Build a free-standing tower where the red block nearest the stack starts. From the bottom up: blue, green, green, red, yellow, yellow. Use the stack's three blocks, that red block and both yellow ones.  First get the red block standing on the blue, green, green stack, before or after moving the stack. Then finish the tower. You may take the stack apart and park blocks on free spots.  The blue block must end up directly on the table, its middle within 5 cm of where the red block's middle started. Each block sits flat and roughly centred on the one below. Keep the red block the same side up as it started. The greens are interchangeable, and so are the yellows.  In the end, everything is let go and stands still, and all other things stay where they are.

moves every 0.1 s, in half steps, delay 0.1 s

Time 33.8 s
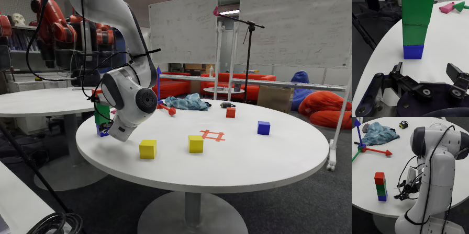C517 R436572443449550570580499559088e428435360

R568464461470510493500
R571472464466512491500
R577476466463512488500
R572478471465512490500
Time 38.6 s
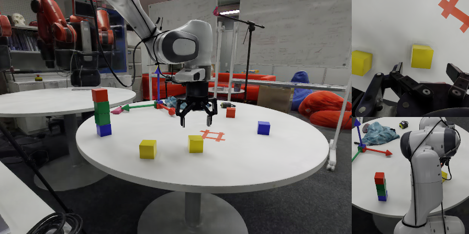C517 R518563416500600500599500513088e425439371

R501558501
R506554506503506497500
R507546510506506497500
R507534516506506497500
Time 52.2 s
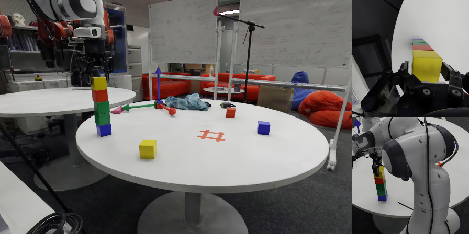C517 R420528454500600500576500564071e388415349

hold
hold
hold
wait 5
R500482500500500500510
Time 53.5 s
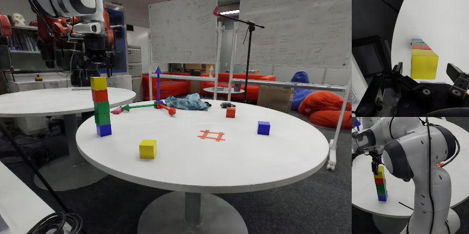C517 R420523455500600501576499564089e387414347

R531450466497486500500
R550494451496480499500
R563530441496476499500
R563548435494474497500
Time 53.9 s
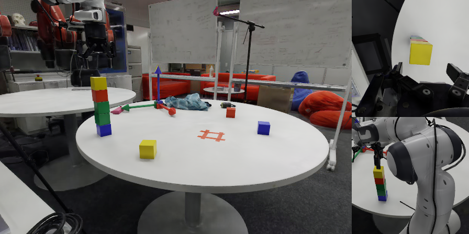C517 R424515452499600502573499568089e387413342

R564556437497472497500
R563556438499470496500
R565556438499470496500
R548540452499476496500
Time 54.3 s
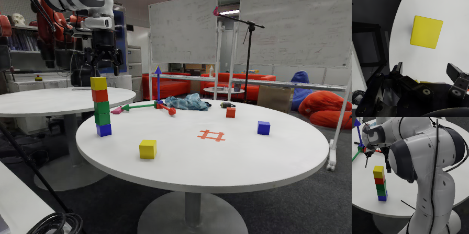C517 R433522443498600500565501576089e388413341

R551540452499476496500
R555542451500474494500
R563550444500470494500
R550540454500476494500
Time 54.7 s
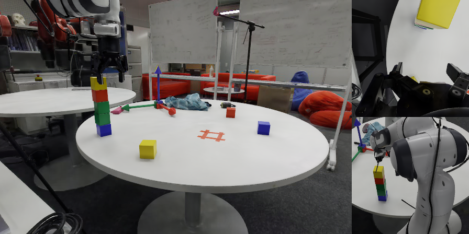C517 R440528437498600500558501582089e390413341

R551542452499476496500
R555546454499474496500
R565554447499470496500
R554546458499476496500
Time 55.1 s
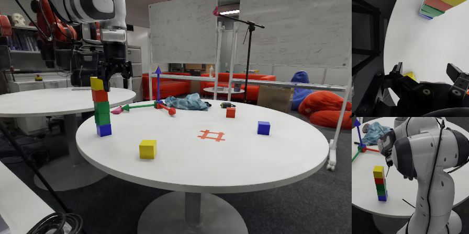C517 R447534430498600501549500587089e391413340

R554548455499476496500
R555550456499474496500
R562558449497472497500
R550548459497478497500
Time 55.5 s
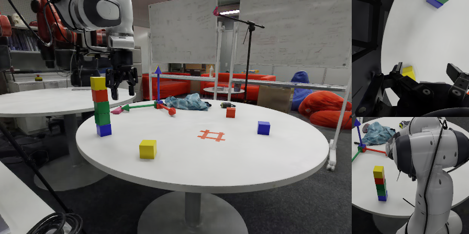C517 R454540423499600501540500592089e393414341

R551550458497476497500
R554552458499474499500
R561558451499472499500
R550546462499478499500
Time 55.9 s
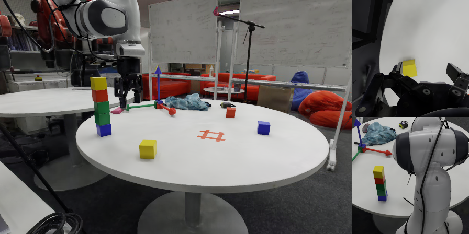C517 R462546417500600500530500595089e395415344

R551550461499478499500
R547548465500478500500
R547550465500478500500
R544548465499480499500
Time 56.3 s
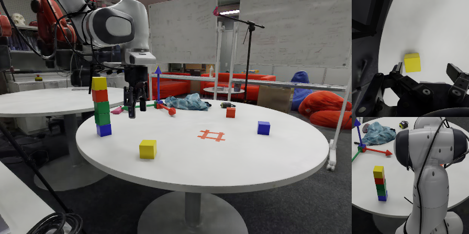C517 R469552410499600501521500598089e399416347

R535538473499484499500
R528536480499486499500
R523532486499488499500
R523530489499488499500
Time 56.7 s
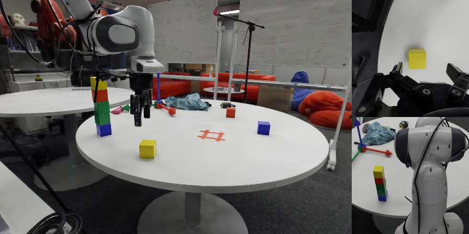C517 R472557407499600500516500599089e401417350

R521528490499490499500
R521526490499490499500
R520526492499490499500
R521526493500492497500
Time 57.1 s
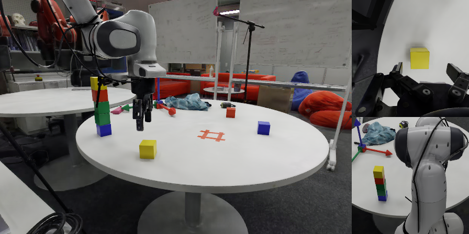C517 R474559405499600500513500599089e403418352

R520522494500492497500
R516518496499492499500
R514514497499494499500
R511510500499494499500
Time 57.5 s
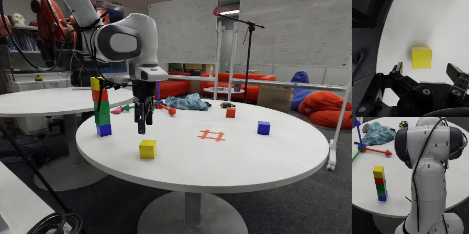C517 R475562404499600501512500599089e404419353

R513508501499494499500
R513508501499494499500
R513508501499494499500
R510508501
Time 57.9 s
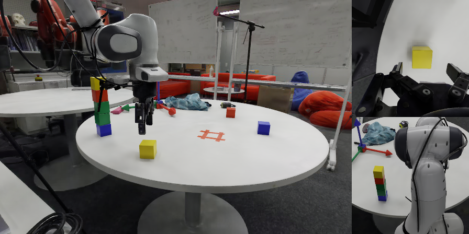C517 R475562404499600500511500599089e404419354

R508506500
R506504500
hold
hold
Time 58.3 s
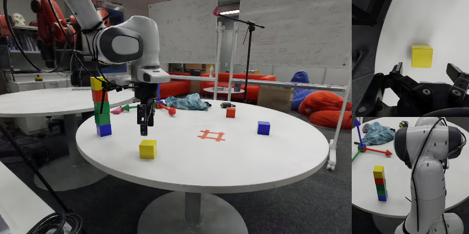C517 R476563404500600500509500600089e405420355

hold
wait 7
R497516500
R497536500
R497552500
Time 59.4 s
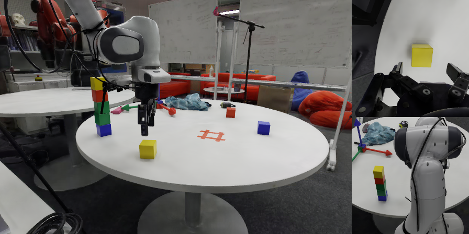C517 R477563404500600500510500600089e405420356

R496562499
R494560500
R497552500
R499540501
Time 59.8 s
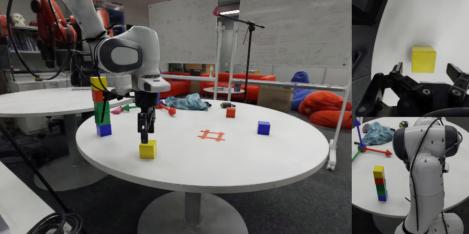C517 R476570404500600500510500600089e407423360

R500532503
R501526504
R501526504
R501526504
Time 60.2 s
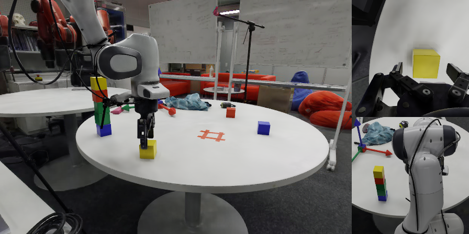C517 R476574404500600500510500600089e409425362

R503526506
R503522506
R503516506
R503510506
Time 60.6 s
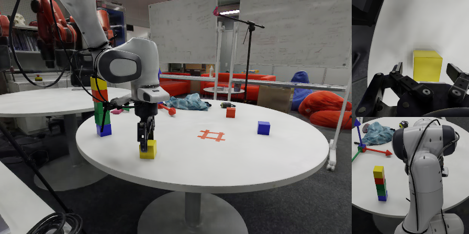C517 R476577404500600500510500600089e410426364

R503508506
R501506507
R501506504
R500506503
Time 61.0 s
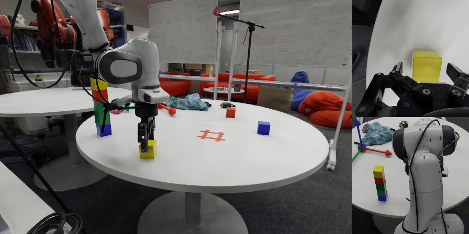C517 R476577404500600500510500600089e411426364

R501504501
hold
hold
hold
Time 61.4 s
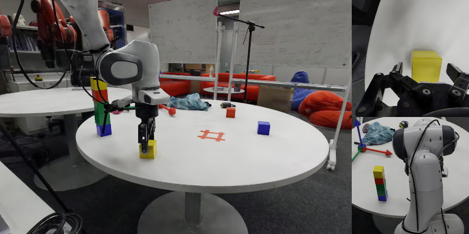C517 R476578404500600500510500600089e411427365

hold
hold
R499498499500500500460
R499498499500500500460
R499498499500500500460
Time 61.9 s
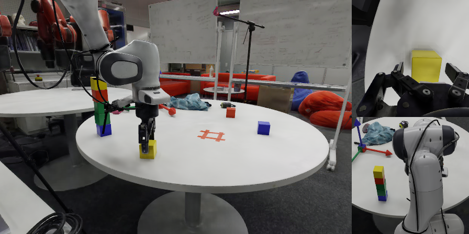C517 R476578404500600500510500600080e411427365

R499498499500500500460
R499498499500500500460
R499498499500500500460
R499498499500500500460
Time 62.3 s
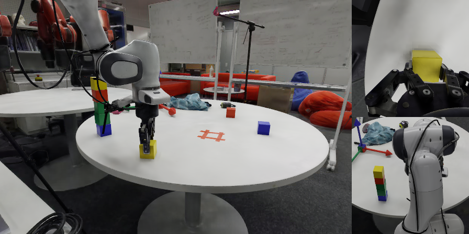C517 R476578404500600500510500600050e411427365

R499498499500500500460
R499498499500500500460
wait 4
R499480499
R499462499
R491422506500498500490
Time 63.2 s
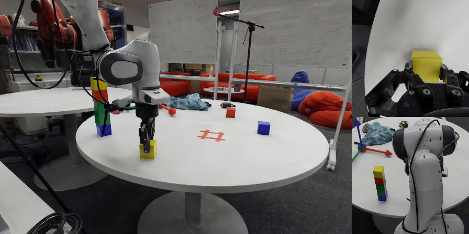C517 R477578405500600500510500600050e411426364

R480388508499494501490
R455368525499486501490
R432360539499480501490
R413364549499474501490
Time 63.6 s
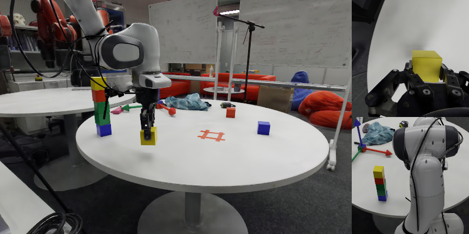C517 R476564408501600501504499600050e405421357

R406372550496470501490
R406378550496468501490
R409382550494468500490
R412382553496468499490
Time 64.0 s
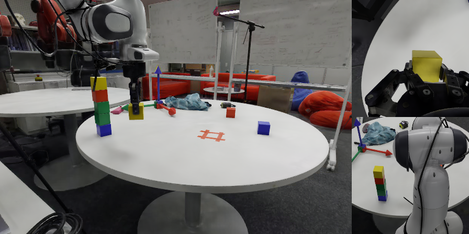C517 R464546418499600502487498599050e396415345

R418382556496468499490
R422382558494468497490
R425382558494468497490
R423388562494466497490
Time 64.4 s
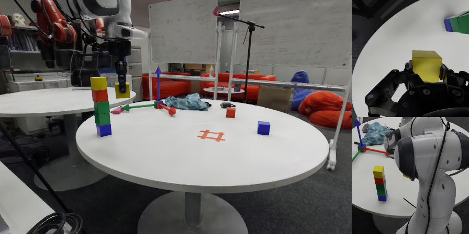C517 R450529428499600503470497595050e390413337

R423392565494464497490
R429412562493466496490
R436430558493470496490
R442444555493472496490
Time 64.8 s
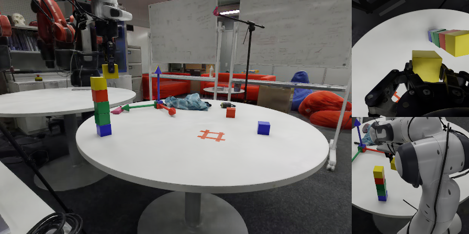C517 R437513438499600503454497589050e387412333

R463464537492480497490
R464476538492484497490
R469486539493484499490
R466490542493486499490
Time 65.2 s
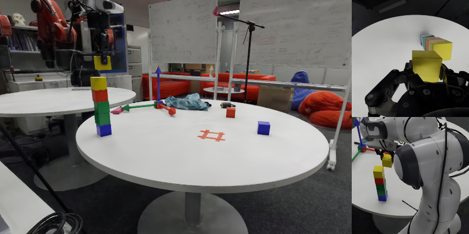C517 R429507444499600503445497583050e386412334

R467492541493486499490
R470494538493488499490
R480496528493492499490
R486502523494494500490
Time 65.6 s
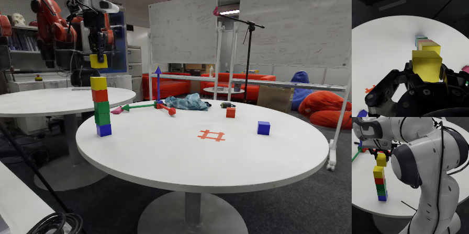C517 R424506449500600502439498579050e386412337

R489506520494496500490
R490508518494496500490
R487510521494496500490
R486510523494496500490
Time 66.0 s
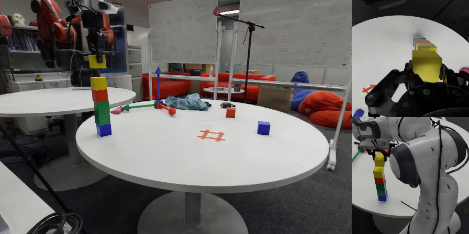C517 R422506451500600502437499578050e386413338

R486510523
R489508520
R491504517
R496502516
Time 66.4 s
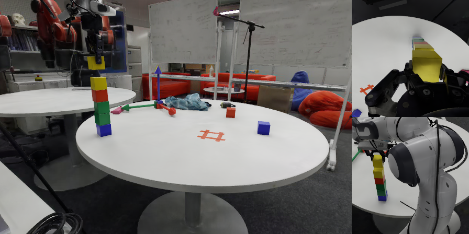C517 R421507452500600501436499576050e386413340

R499502513
R499502513
R497502511
R499502510
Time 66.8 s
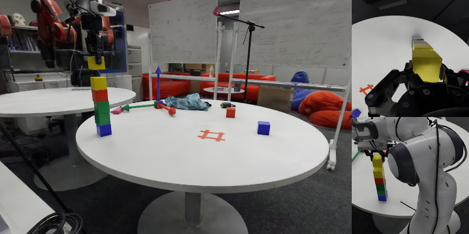C517 R420508453500600501435499576050e386413340

R497500506
hold
hold
hold
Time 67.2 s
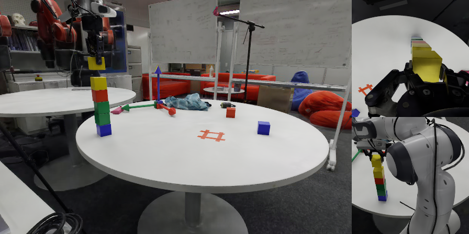C517 R420508455500600500435500576050e386413342

hold
hold
hold
hold
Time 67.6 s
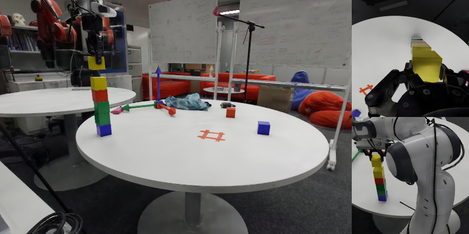C517 R420508454500600499436500577050e387413343

hold
R500510497
R500520497
R500528497
R500532500
R500534503
R501528507
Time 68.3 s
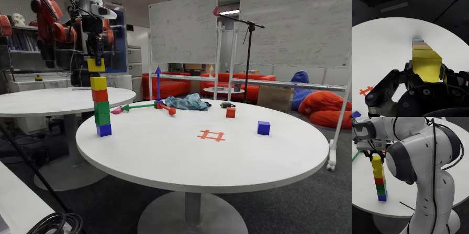C517 R420510454499600498436501577050e387413343

R501526507
R501526507
R501528507506500497490
R501524507506500497490
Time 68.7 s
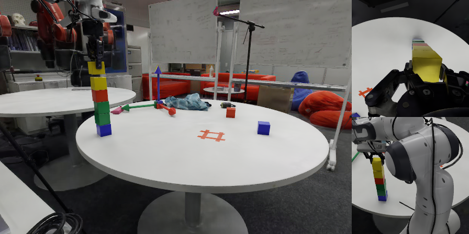C517 R420513454499600497436502577050e387414344

R500520506
R501514504
R503510506
R503508506
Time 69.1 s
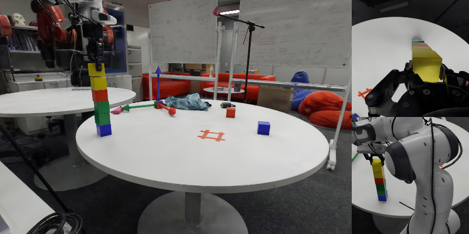C517 R420514454500600498436502577050e387414345

R503508506
R503508503
R501506499
hold
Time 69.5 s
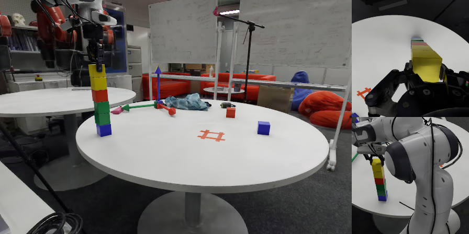C517 R420515455500600499436500577050e387414345

hold
hold
hold
hold
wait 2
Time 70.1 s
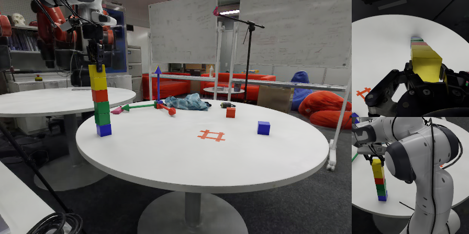C517 R420515455500600500436500577050e387414344

hold
hold
hold
R500500500500500500528
R500500500499500501528
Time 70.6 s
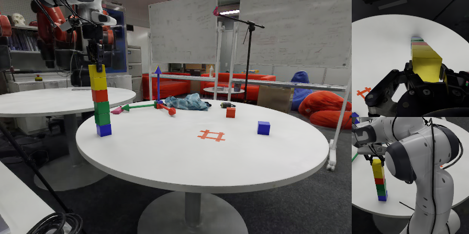C517 R420515454501600500436500577050e387414344

R500500500499500501528
R501498501500500500520
R501498501500500500512
hold
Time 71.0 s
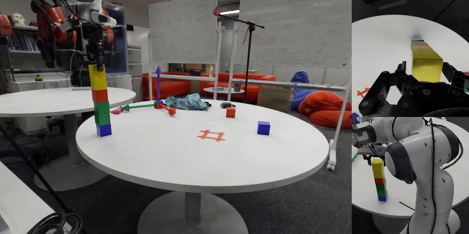C517 R420516454500600500436500577077e387414344

hold
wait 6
R500480503500500500510
R500464503500500500510
R500428500499500501507
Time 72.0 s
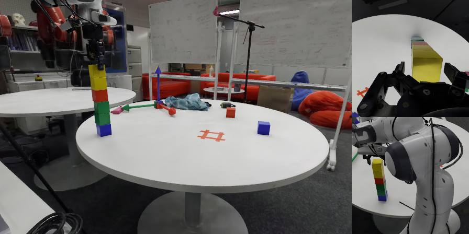C517 R420515455501600500436500577085e387414344

R499398496
R499386496
R499388496
R497426494
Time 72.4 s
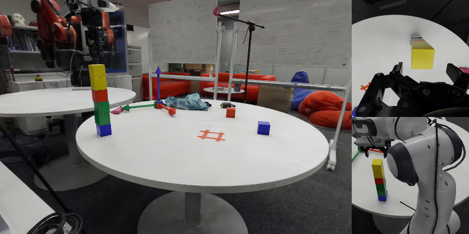C517 R420501455500600501436500577088e386413341

R497464497
R497492497
R497504497
R499506499
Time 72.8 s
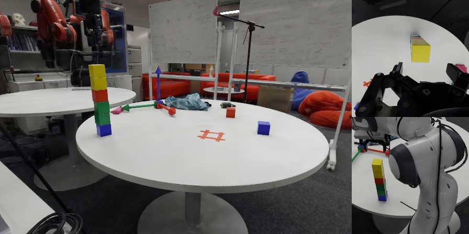C517 R420493455500600501436499577088e386413339

R499506499
R500506500
R500504503
R501502504
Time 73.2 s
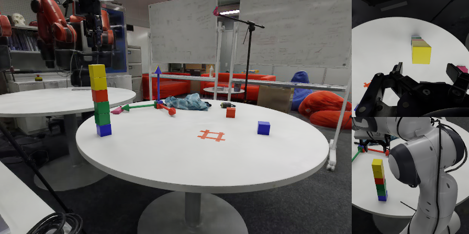C517 R420494454500600500436500577088e386413339

hold
hold
hold
hold
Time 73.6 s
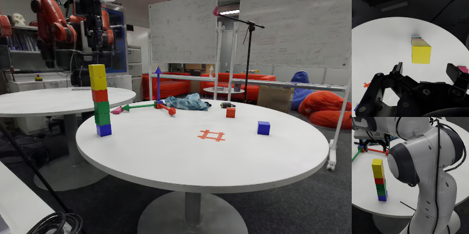C517 R420494455500600499436501577088e386413340

hold
hold
hold
hold
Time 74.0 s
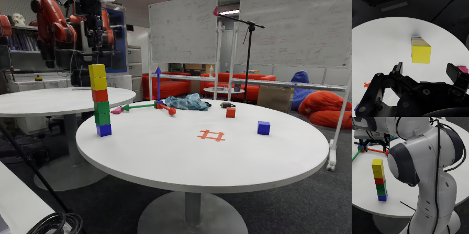C517 R420494455500600499436501577088e386413340

hold
hold
hold
hold
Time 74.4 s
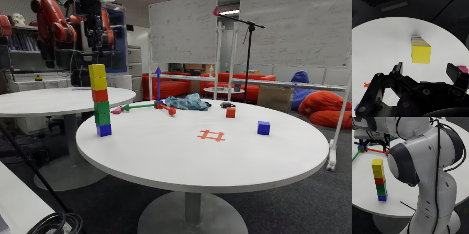C517 R420494455500600499436501577088e386413340

hold
hold
hold
hold
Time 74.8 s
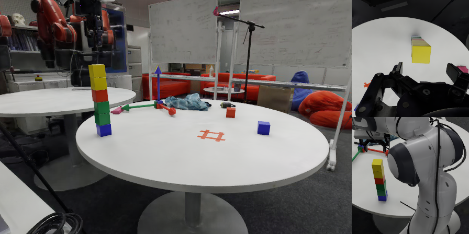C517 R420494455500600499436501577088e386413340

done
